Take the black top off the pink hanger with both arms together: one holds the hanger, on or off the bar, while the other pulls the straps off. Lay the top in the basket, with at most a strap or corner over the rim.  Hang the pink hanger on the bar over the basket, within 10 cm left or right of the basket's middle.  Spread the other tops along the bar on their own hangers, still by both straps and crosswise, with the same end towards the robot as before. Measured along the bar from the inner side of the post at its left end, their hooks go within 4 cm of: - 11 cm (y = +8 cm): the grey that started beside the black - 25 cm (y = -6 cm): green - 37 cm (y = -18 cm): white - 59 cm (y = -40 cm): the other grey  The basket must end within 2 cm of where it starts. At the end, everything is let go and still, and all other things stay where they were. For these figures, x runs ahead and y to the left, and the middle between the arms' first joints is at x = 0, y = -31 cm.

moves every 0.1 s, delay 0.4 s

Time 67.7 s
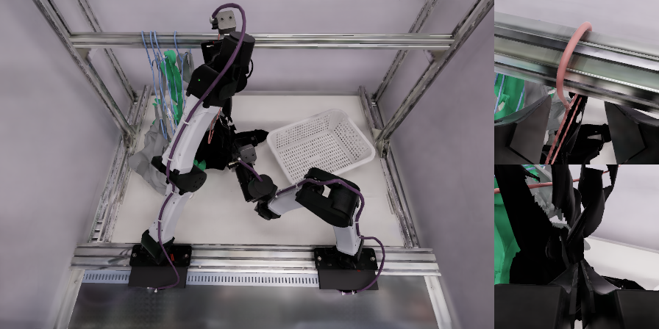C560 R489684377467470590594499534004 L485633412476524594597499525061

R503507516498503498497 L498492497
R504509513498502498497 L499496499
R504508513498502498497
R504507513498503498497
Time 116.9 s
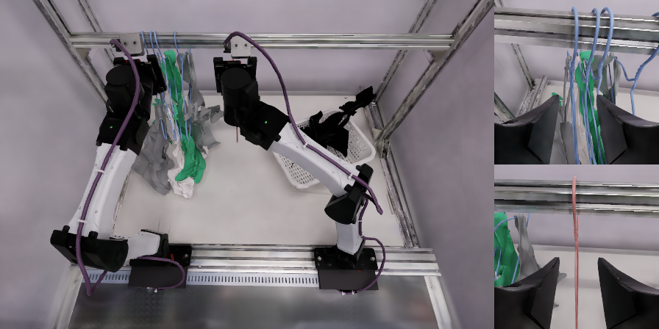C560 R494625396495500600600503505046 L436626397488501599599500512044

R492508500498498495500
R494508498498498495500
R494507497498498495500
R494507497498498496500
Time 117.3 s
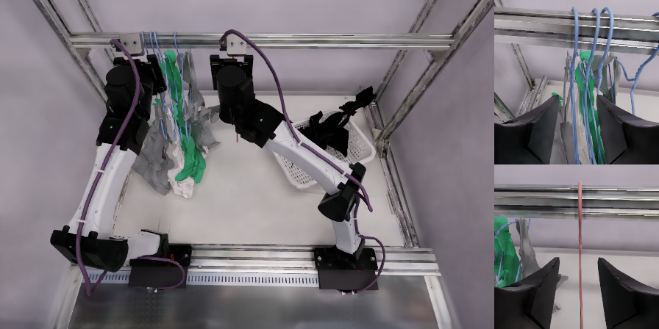C560 R492625397497499600600503504046 L436626397488501599599500512044

R494506498499498496500
R494506498499498496500
R495506499499498497500
R496506500499499497500
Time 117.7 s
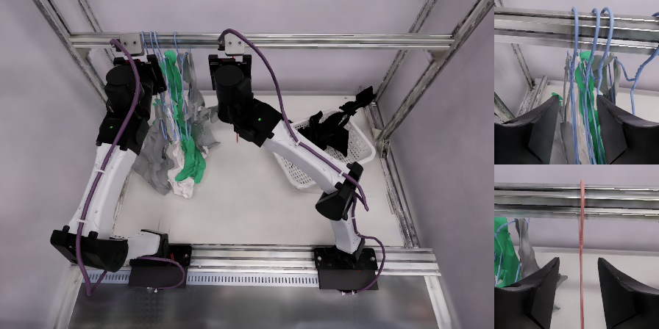C560 R492625398497500600600502503046 L436626397488501599599500512044

R497505501
R498504501
R499503501
hold
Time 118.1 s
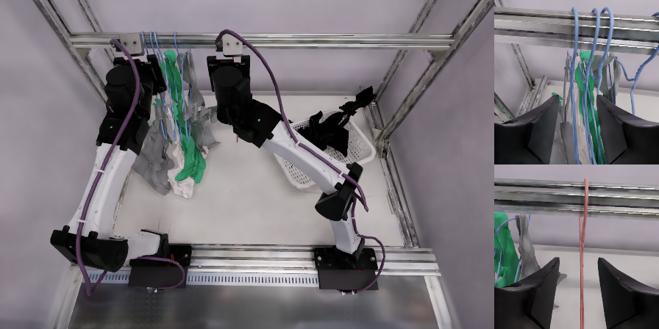C560 R491626397496500600600500504046 L436626397488501599599500512044

R501498499
R501498499
R501498500
R501498500
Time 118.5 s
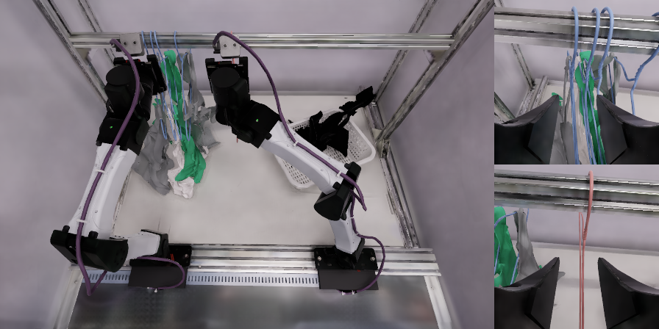C560 R490627397496502600600498504046 L436626397488501599599500512044

R501498499
R501498500
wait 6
R503507509 L497505507500498500493
R505515518500502501500 L494510514500495500493
R506521527500503501494 L492514520500494500485
R508519531501503502494 L489515523501492500490
R506514534502503503500 L488513522501493500491
R500517534 L486511520502493500500
R495517533 L487509518502495500500
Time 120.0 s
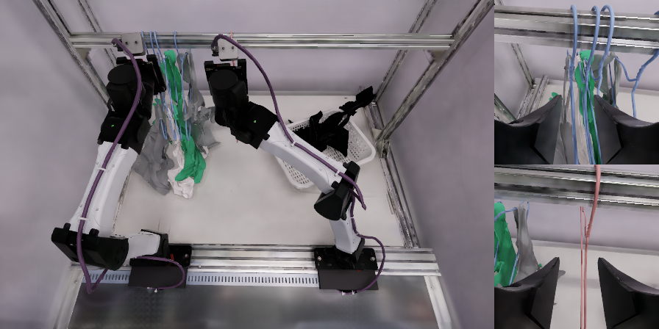C560 R490631398496503600600497505045 L436628399487502599599500513036

R494513530 L489507516502496500500
R497503524 L492505513502497500500
R500497515502499503500 L493507513
R501495508 L493505513
